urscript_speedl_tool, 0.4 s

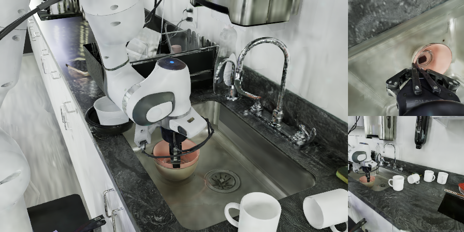R 7 631 816, 4 99 16, -1 -16 99, 3. Camera 727, 0 50 87, 100 0 0

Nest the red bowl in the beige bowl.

speedl(in_tool([0.000, 0.000, -0.019, 0.00, 0.00, -0.02]), a=5)
rq_move(189)
